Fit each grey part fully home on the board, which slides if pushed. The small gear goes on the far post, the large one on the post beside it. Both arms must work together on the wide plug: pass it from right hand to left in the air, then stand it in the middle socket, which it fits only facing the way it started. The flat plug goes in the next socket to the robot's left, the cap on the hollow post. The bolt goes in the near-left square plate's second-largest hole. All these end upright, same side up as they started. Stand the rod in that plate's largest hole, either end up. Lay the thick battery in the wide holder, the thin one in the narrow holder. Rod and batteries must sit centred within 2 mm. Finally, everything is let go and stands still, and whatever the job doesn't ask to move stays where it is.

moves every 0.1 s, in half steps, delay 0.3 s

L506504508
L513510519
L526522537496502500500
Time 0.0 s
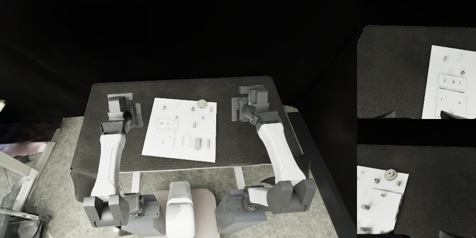C557 R569696378495567574600500507073 L444694370494567574600500507074

L538540552488504499500
L541554562484504501500
L541558564482504501500
L539552562484504501500
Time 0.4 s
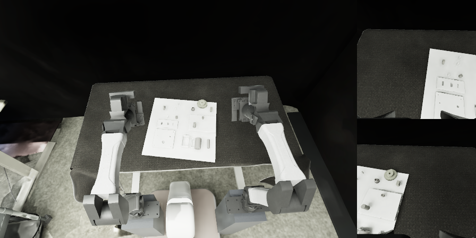C557 R569696378495567574600500507073 L447694374496566575600500505074

L539550564486504501500
L541554564484506501500
L543558564482506501500
L530546543486504501500
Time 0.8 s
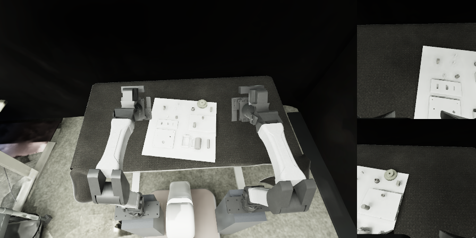C557 R569696378495567574600500507073 L454701384499572570600500501074

L530550539486504503500
L534554546484506503500
L541564558480508503500
L530562535480506503500
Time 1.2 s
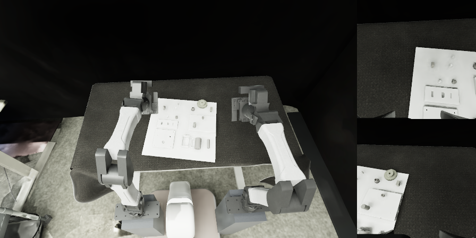C557 R569696378495567574600500507073 L460707394502575566600500497074

L528566533480506503488
L532564540482508501488
L540570554482510501500
L533568530482508501500
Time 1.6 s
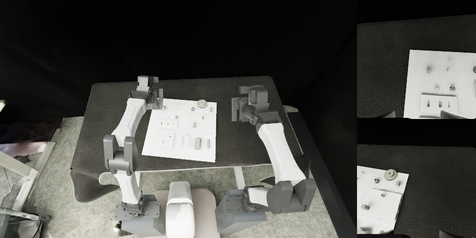C557 R569696378495567574600500507073 L464713402503579561600501494069

L531574527480508501474
L532572534482510501476
L534574546484510501489
L529572523484510501509
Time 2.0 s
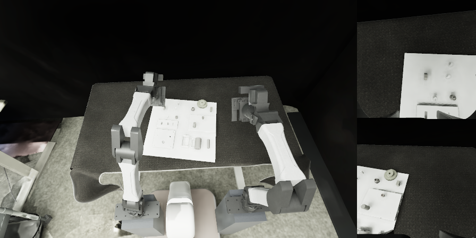C557 R569696378495567574600500507073 L468719410504582557600501492055

L525572515486508501490
L521564513488508501494
L519558515488508501500
L518560509488508501500
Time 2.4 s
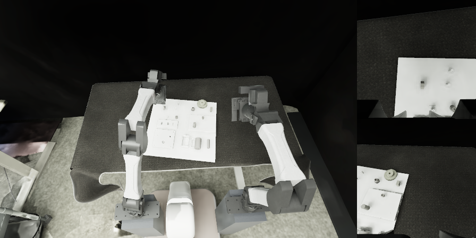C557 R569696378495567574600500507073 L471726417505584553599501490034

L516560503488506501500
L514554499488506501500
L516550499490506502500
L514548501490506502500
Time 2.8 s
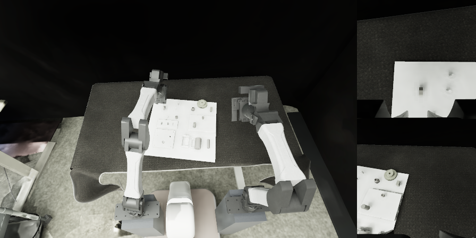C557 R569696378495567574600500507073 L473730421506585553599500489030

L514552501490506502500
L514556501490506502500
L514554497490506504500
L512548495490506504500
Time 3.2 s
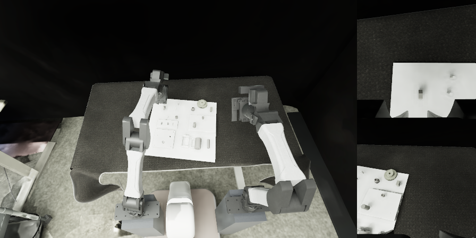C557 R569696378495567574600500507073 L473732423506585553599500489030

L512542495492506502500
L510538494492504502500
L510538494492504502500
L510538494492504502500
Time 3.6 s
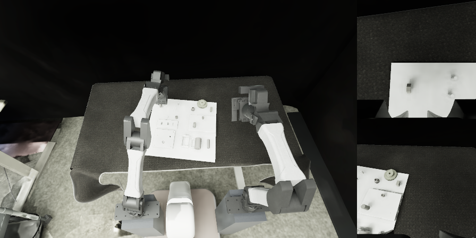C557 R569696378495567574600500507073 L473734423506586551599500488030

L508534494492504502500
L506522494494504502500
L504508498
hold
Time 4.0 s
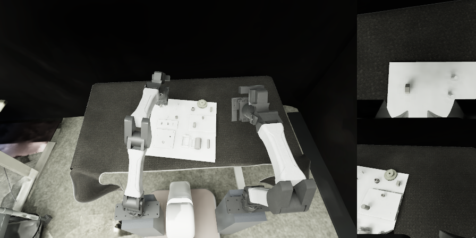C557 R569696378495567574600500507073 L474737423506587549599501487030

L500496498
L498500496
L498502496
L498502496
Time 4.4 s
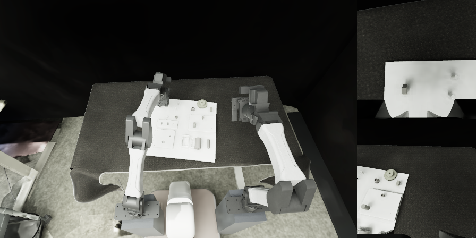C557 R569696378495567574600500507073 L475738423506587549599501486030

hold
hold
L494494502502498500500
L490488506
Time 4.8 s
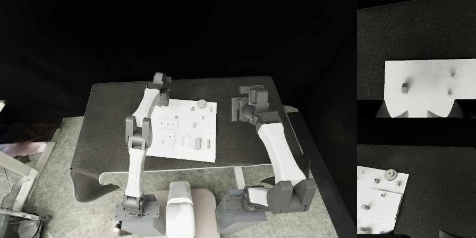C557 R569696378495567574600500507073 L475738423506587548599501486030

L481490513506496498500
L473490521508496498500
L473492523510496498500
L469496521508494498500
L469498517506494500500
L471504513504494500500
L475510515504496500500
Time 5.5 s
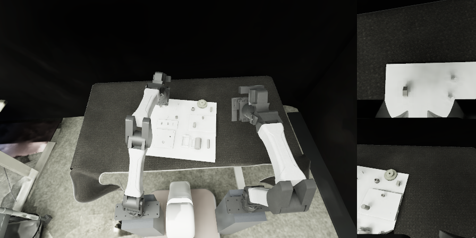C557 R569696378495567574600500507073 L474737425507586551599500486030

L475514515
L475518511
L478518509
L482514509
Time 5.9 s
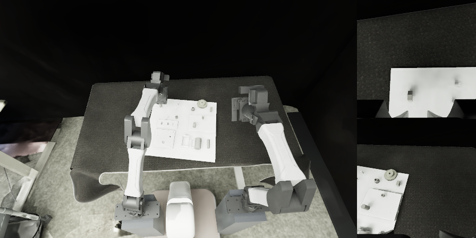C557 R569696378495567574600500507073 L473737427507584553599501487030

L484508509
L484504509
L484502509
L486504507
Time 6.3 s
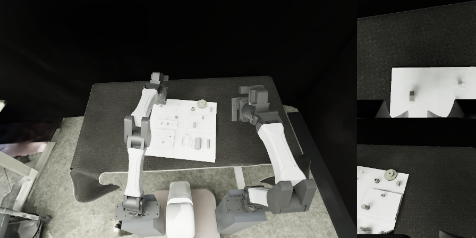C557 R569696378495567574600500507073 L472739427506585552599501487030

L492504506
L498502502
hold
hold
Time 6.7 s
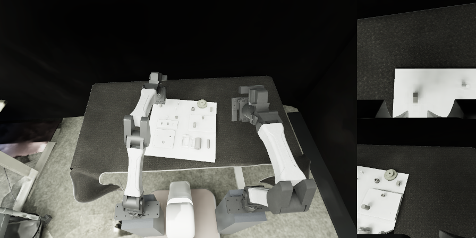C557 R569696378495567574600500507073 L470739428506585553599501488030

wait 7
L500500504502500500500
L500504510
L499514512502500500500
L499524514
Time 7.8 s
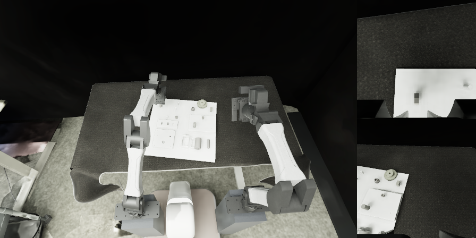C557 R569696378495567574600500507073 L470739428506584553599501488030

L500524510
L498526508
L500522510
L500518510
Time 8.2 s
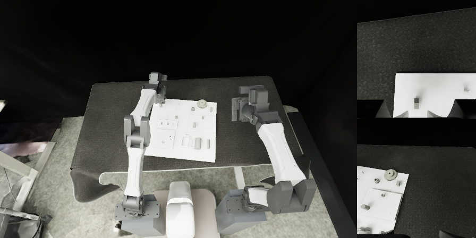C557 R569696378495567574600500507073 L470740430506583555599501488030

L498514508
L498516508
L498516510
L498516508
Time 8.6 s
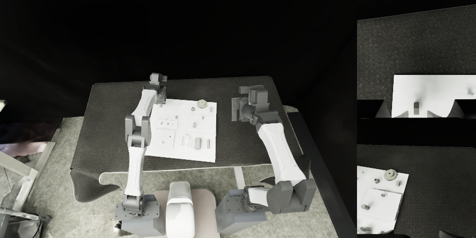C557 R569696378495567574600500507073 L470743431506584554599501488030

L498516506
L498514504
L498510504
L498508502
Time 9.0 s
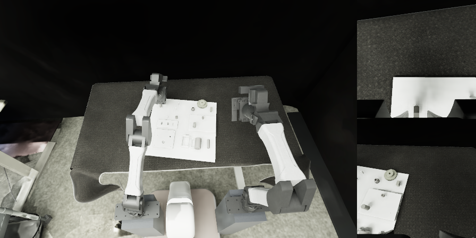C557 R569696378495567574600500507073 L470745432506584555599501488030

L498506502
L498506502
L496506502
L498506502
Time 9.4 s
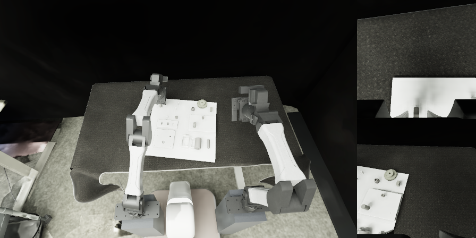C557 R569696378495567574600500507073 L470745433506584555599501488030

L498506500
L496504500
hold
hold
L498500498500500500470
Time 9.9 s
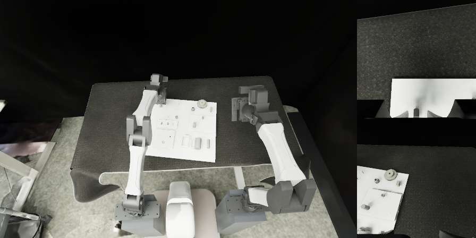C557 R569696378495567574600500507073 L470746433506584555599501488030

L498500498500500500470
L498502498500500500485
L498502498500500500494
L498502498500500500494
